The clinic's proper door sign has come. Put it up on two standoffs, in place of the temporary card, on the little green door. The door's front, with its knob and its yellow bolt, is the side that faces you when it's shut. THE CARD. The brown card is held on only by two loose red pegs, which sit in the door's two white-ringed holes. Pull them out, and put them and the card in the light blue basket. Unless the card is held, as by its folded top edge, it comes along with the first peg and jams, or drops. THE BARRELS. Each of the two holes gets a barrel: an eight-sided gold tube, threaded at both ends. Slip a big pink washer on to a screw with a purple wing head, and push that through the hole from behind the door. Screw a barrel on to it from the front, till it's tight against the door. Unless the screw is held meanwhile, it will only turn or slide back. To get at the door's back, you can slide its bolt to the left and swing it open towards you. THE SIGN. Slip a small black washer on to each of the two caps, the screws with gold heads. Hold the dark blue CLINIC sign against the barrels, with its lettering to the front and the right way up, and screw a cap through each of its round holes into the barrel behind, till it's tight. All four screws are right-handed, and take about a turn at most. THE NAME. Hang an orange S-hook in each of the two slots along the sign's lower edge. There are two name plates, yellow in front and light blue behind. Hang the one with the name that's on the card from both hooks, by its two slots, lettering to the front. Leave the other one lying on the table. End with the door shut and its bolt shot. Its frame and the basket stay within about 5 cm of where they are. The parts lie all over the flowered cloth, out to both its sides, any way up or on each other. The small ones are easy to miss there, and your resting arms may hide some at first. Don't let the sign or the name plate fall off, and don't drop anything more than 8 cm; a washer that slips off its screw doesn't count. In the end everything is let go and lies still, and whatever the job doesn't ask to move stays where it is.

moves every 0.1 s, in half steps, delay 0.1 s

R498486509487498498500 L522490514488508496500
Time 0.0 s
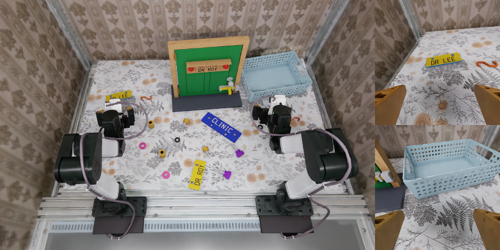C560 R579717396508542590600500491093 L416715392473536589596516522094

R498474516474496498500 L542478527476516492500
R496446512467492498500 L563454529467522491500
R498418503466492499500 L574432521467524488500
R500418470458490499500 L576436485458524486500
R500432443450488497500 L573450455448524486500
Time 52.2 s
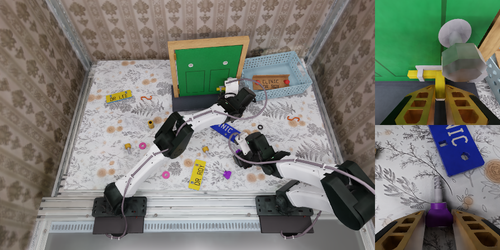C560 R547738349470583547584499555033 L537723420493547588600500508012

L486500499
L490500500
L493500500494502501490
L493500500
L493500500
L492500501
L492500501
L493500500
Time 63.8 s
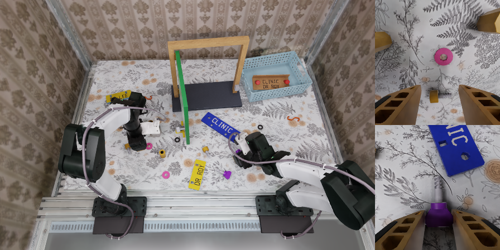C560 R547738349470583547584499555033 L443727360500600501527501404051

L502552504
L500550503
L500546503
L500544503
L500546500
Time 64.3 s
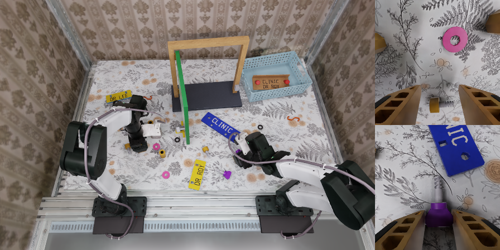C560 R547738349470583547584499555033 L443731360500600501527501404051

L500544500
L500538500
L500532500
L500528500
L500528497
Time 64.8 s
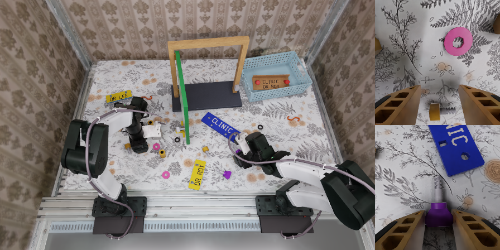C560 R547738349470583547584499555033 L443734361500600502527502404051

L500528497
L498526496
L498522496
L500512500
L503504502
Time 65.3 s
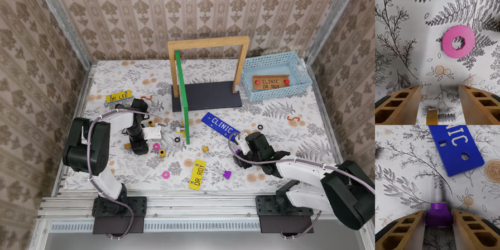C560 R547738349470583547584499555033 L443737360500600501527501404051

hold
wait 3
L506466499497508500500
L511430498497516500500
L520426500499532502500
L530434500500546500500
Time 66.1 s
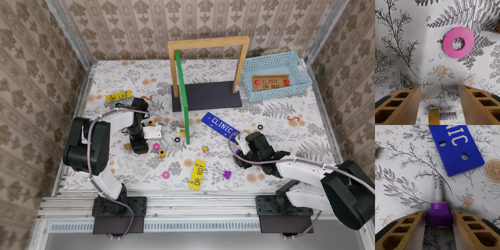C560 R547738349470583547584499555033 L444735361500600501524501403051

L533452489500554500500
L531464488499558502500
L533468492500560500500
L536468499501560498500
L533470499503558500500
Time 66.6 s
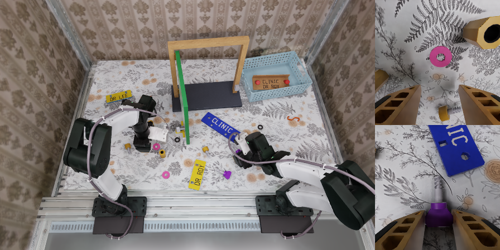C560 R547738349470583547584499555033 L450731360500600500497500400051

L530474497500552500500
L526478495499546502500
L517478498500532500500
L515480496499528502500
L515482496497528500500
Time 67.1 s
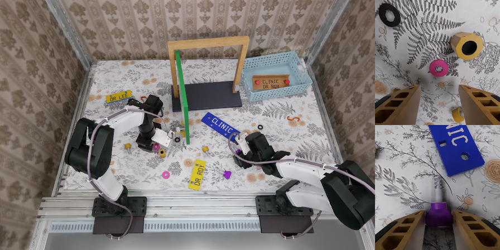C560 R547738349470583547584499555033 L456730361501600502467502406051

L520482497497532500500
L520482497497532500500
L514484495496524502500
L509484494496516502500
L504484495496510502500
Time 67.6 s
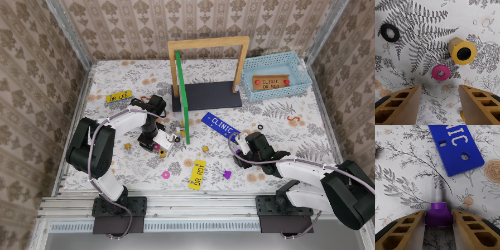C560 R547738349470583547584499555033 L459729361502600503454503411051

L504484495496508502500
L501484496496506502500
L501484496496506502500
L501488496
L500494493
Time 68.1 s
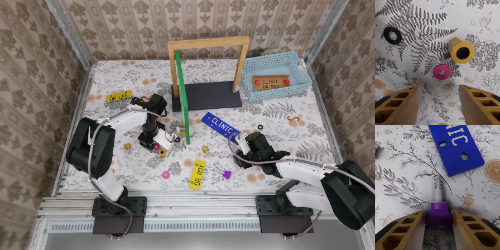C560 R547738349470583547584499555033 L459728361502600502452503413051

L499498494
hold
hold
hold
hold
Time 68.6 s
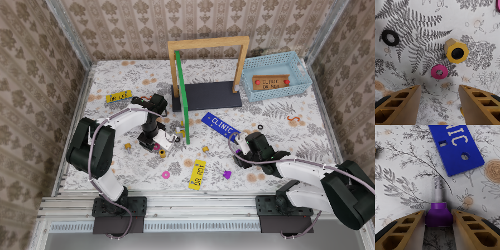C560 R547738349470583547584499555033 L459727360501600500450501413051

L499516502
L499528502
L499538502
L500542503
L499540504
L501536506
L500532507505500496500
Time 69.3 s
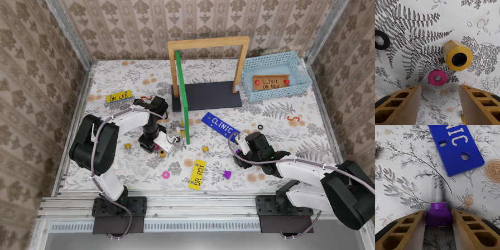C560 R547738349470583547584499555033 L459732359500600498450498413051

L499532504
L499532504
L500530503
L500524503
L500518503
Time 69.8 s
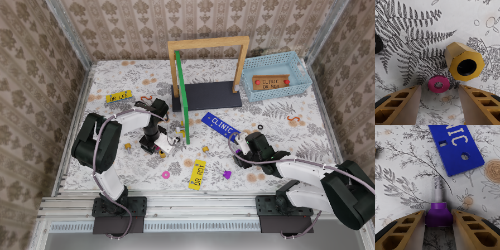C560 R547738349470583547584499555033 L459735360500600499450499414051

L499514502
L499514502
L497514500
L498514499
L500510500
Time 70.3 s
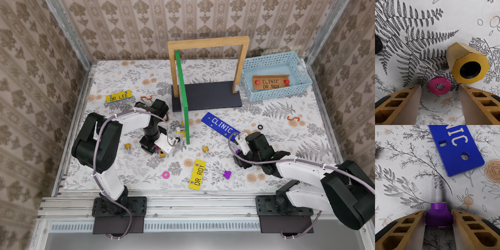C560 R547738349470583547584499555033 L459736360500600499449500414051

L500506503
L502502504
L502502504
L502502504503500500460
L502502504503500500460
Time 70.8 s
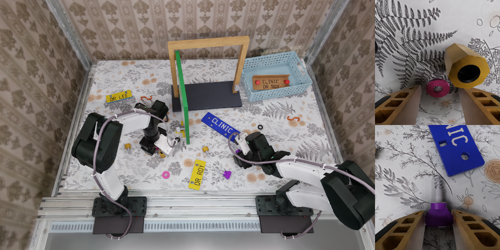C560 R547738349470583547584499555033 L459737360501600500449500414043

L500502500500500500467
L498502499500498500470
L498502499500498500470
L500502497500500500470
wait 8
R491460498504496501490 L506462495500498497490
R484422498509492502490 L515420494499498492490
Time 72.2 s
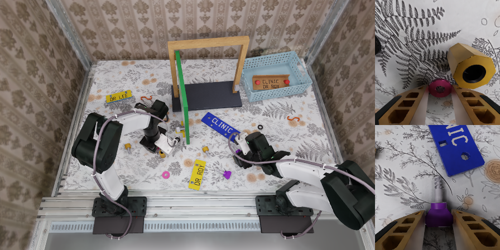C560 R547738349470583547584499555033 L459737360501600501449501414031

R464408495516486505490 L535400483499496482490
R444406505528480513490 L552388477500492470490
R440424507529480514490 L556404465497492468490
R438430506532480517490 L559418451491492466490
R430422507538480523490 L563420449490492463490
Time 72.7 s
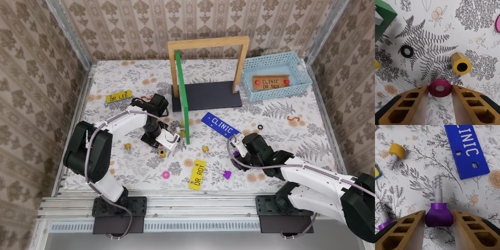C560 R544730344467583545578496563033 L465726359512599503450508414031

R430420510538480526490 L559422454492492464490
R427418508540482530490 L562416454491492461490
R422416504541480533490 L563414449490492460490
R423416503539480534490 L559418451489492462490
R426414499539482539490 L557412447487494460490
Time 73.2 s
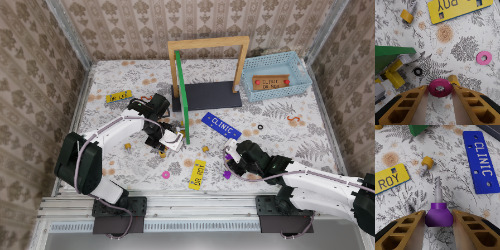C560 R534725339457576548566491575033 L476715351533594499454515412031

R425410494539482541490 L556410442485496459490
R427410491536482542490 L552412444486496462490
R426404485535480546490 L551408438484498461490
R429398482534482548490 L548404436484500461490
R432398477531482548490 L542408437483500462490
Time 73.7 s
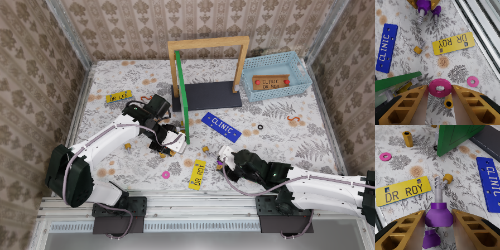C560 R525720333443566549555487582033 L484705343551586493458518411031

R434394471529482551490 L540404433481502461490
R440396470526482552490 L536408432480502463490
R447398471525484551490 L532412434481504466490
R454404481520490547490 L525426446483502472490
R460406483518492546490 L525442454485502476490
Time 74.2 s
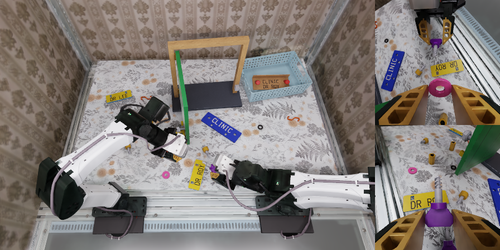C560 R517714325429554545545485588033 L491694333566574485459519411031

R464408485517492545490 L527454458487502480490
R468410483514492545490 L526460462490502483490
R469412485512492544490 L522464467492500484490
R472414487512494541490 L521468476495500484490
R474416488512494541490 L520470477495500484490
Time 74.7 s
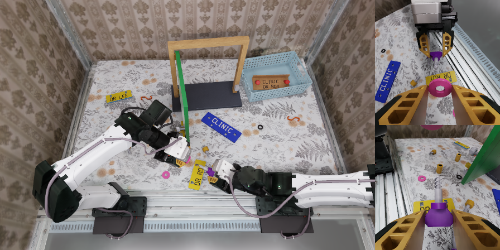C560 R514711321423547542540485590033 L494690326569569479458515411031

R474418488510496540490 L520470480498500483490
R476418489510496540490 L520470480498500483490
R476418489509496539490 L520468483498500483490
R478422496507498538490 L517468488499500484490
R480424500507498538490 L512470491501500486490
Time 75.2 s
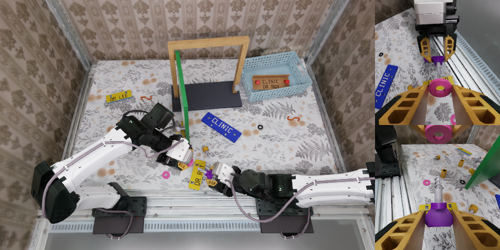C560 R513709318419543540538485591033 L496690324571567477458514410031

R482426501507498535490 L509472492500500487490
R483428502507498535490 L509472492501500488490
R483430502505500534490 L509472492501500488490
R484430501505498534490 L506476492501500488490
R484434501505498531490 L504484498500500493490
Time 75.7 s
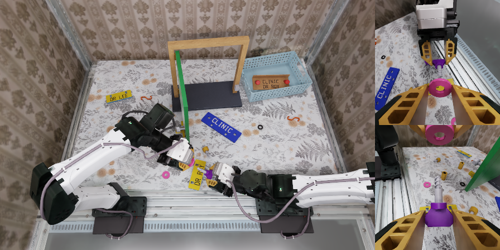C560 R512707318418540541538485591033 L497688323573564477458515410031

R486446502505500526490 L503494500
R486460499503498520490
R490472500502500514490
R493480500500500510490
R496488499
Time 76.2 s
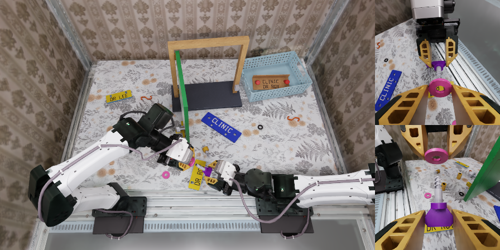C560 R511701318414530541539487591033 L498686322575562477459516410031

R497496500
hold
hold
R500504500
hold
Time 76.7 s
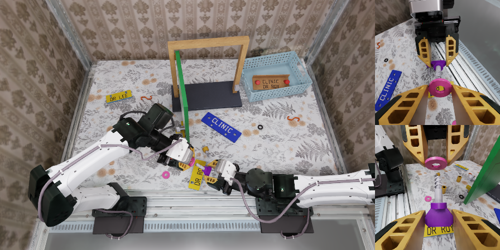C560 R510699318413528541539488591033 L498686322575562477459516410031

L504502501
L507502500
L510504500
L512504501
L510504503
L506506505
L504508505
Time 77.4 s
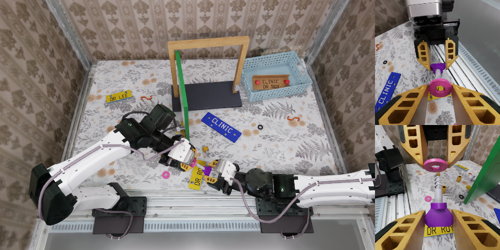C560 R510699318413528541539488591033 L499686322575562476458516411031

L504508505
L505510504
L503512502
L502512504
L502514504
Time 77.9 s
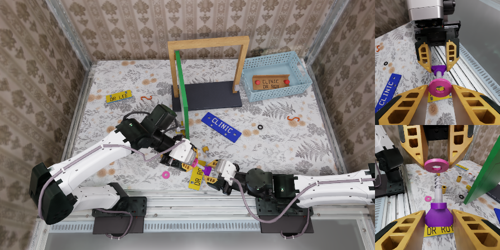C560 R510699318413528541539488591033 L500686322575561476458517411031

L501514506
L499514504
L498514506
L498514506
L499512504
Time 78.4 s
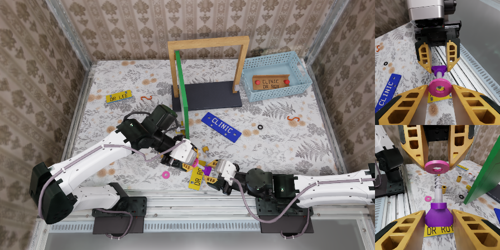C560 R510699318413528541539488591033 L501687322575561476458517411031

L499506504
L499502502
hold
hold
hold
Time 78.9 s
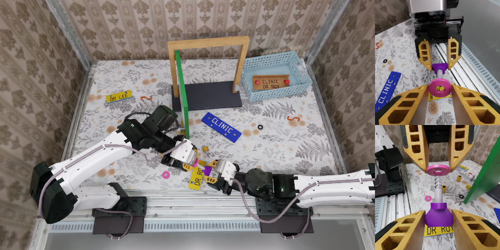C560 R510699318413528541539488591033 L501688322574563477459516410031

hold
L501500498
L502502497
L502502497
L504502498
hold
L504502501
L504502501
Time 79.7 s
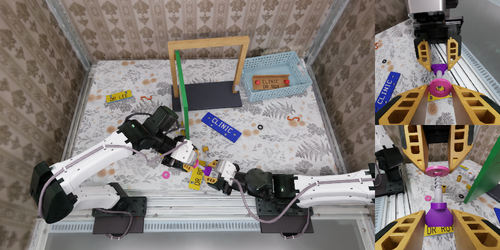C560 R510699318413528541539488591033 L501688322574563477459516410031

L504504498
L506504499
L506504499
L504502501
L504502501
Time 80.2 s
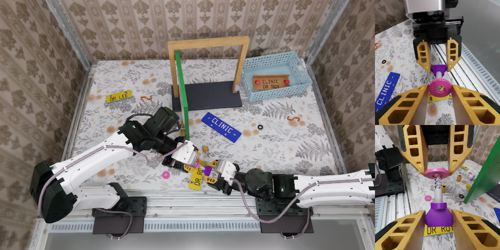C560 R510699318413528541539488591033 L502689321574563477459516410031

L504504501
L504506501
L504504501
L506504499
R498494499 L504502501
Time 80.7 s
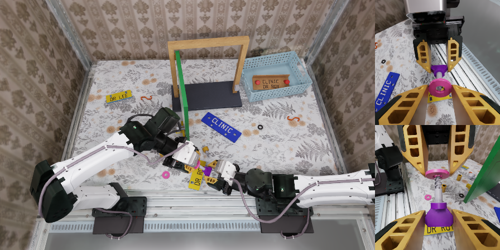C560 R510700318414529541539488591033 L502689321574563477459516410031

R498494499 L504500501
R497492500 L503500500
R497494500
R498492499
R498492499
R497492500
R497494500
R497492500
R500490500
R498492499
R497494500
R497494500
R497494500
R500492500
R500492500 L502496501
R497494500 L499496502
R497494500 L499496502
R497494500 L498498503
R500494500 L498498503
R500494500 L498500503
R497496500 L496500505
R497496500 L496500505
R499494502 L498502503
R500494500 L499502502
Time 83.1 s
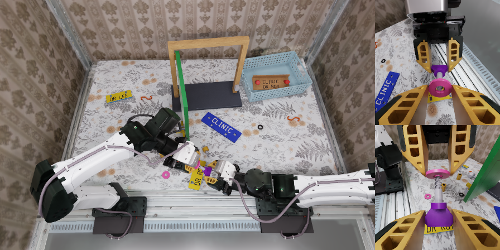C560 R510701318414530541539488591033 L502690322574563477459516410031

R500494500
R500494500 L500502500
R500494500
R500494500
R500494500
R500494500
R500494500
R500494500
R500494500
R500494500
R500494500 L496500502
R500494500 L495498504
R500494500 L492498504
R500494500 L492500504
R500494500 L492500504
R500494500 L493502502
R500494500 L493502502
R500494500 L492504501
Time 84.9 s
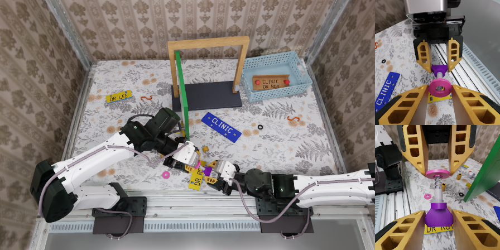C560 R510701318414530541539488591033 L502690322574563477459517410031

R500494500 L494504501
R500496500 L496506499
R500494500 L496506499
R500496500 L497508500
R498496499 L496508502
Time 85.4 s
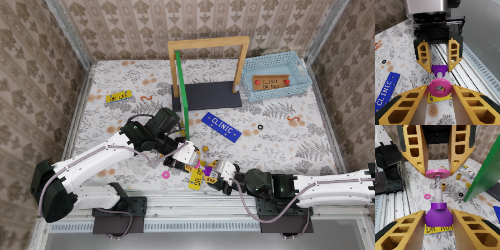C560 R510701318414530542540487591033 L502690322575563477459517410031

R498494499 L496508502
R498494499 L496506502
R498494499 L496506502
R498494499 L496506502
R498494499 L496506502
R498494499 L496506502
R498494499 L494506501
R498494499 L493504502
R498494499 L489502504
R498494499 L489504504
R498494499 L489504504
R498494499 L489504502
R498494499 L488506503
R498494499 L488508503
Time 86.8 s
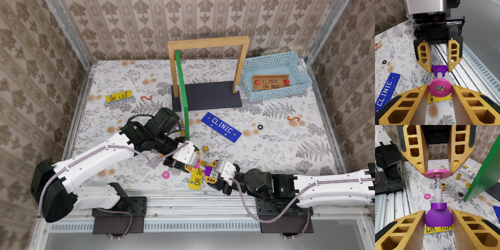C560 R511701318414530542540487591033 L502690322575562477458517411031

R498496499 L488510503
L489512502
L492512501
L493514500
L493516502
L492514504
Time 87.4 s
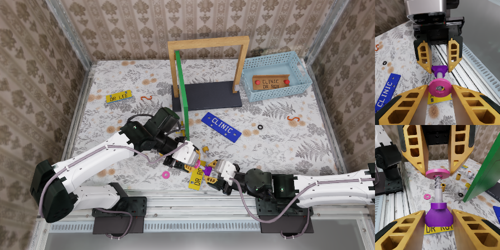C560 R511700318414530542540487591033 L502690322575561477458518411031

R498496499 L492514504
R498496499 L492514504
R498496499 L492514504
R498496499 L492514504
R498496499 L490514503
R498496499 L490514503
R498496499 L492512504
R498496499 L485506506
R498496499 L478500509
R498496499 L473494510
R498496499 L470486507
L465482504498500506490
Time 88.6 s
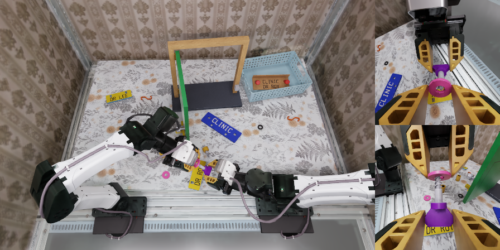C560 R510700318414529542540488591033 L502690323576561477458519411031

R501508498 L460482507498498509490
R503514500500498493490 L466490502497498510490
R504522498500500490490 L476494495496498509490
R506530499498500486490 L486496489497500508490
R506530502500502487490 L489498492497498508490
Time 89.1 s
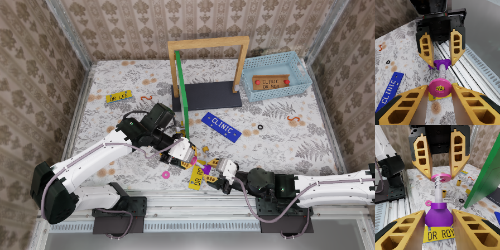C560 R509696318412523541540490591033 L500688324576560477458519411031

R506530502500502487490 L490500493497498508490
R506528502500502487490 L493502492498498506490
R506526502500502487490 L495502494496498505490
R504522501500500490490 L492502497496496505490
R503518500499500492490 L493504500498496506490
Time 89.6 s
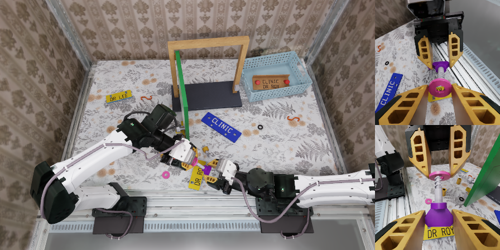C560 R510697318412525541540489591033 L500688323576561476457519412031

R502512501 L491504498498496506490
R502506501 L491506498497496508490
L490506500495496506490
L492508501495496506490
L493506500496496505490
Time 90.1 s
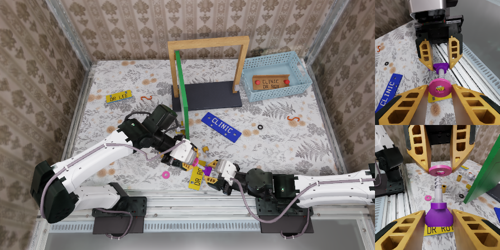C560 R510699318413529541539488591033 L501688323576561476457519412031

L491504498498496506490
L491504498498496506490
L488504499498496506490
L487504500496494505490
L487504500496494505490
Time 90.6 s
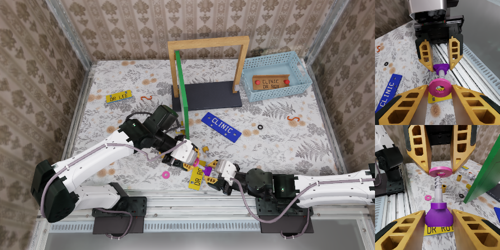C560 R510700318413529541539488591033 L501689323575561476457519412031

L487504500496496505490
L490500500
L491500498
L492500497
L492498497
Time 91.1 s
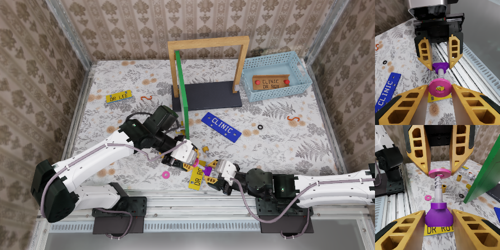C560 R510700318413529541539488591033 L501689323575562476457517411031

L494496498
L496496499
L500494500
L502494501
L502496501
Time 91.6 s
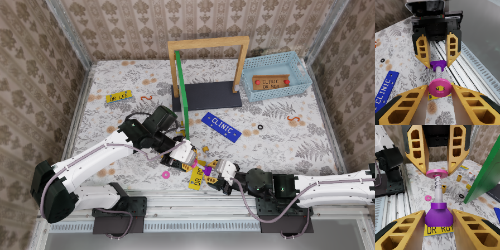C560 R510699318413529541539488591033 L500690322574563476458515411031

L502496501
L502496501
L502496501
L502496501
L502496501
L502496501
L502496501
L502496501
L502496501
L502496501
L506494499
L507492498
L508492496
L510494497
L507496498
L507498498
L507500498
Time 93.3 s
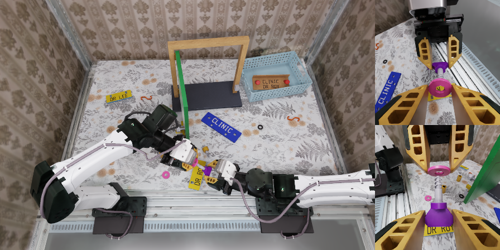C560 R510699318413529541539488591033 L500688323575562476458517411031

L506500499
L506500499
L506500499
L504500501
hold
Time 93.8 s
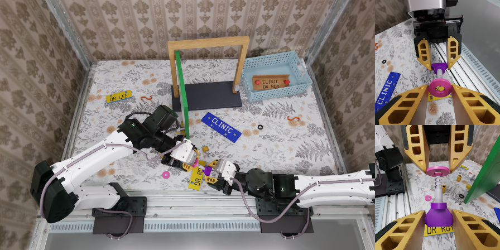C560 R510699318413529541539488591033 L501688322574563476458516411031

L502500504
hold
hold
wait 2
L504502501
L504502498
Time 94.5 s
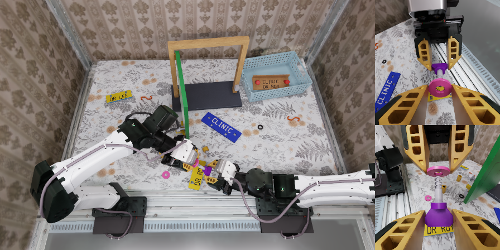C560 R510699318413529541539488591033 L501688322574562476458516411031

L504504498
L502506497
L502508497
L502508497
L504510495
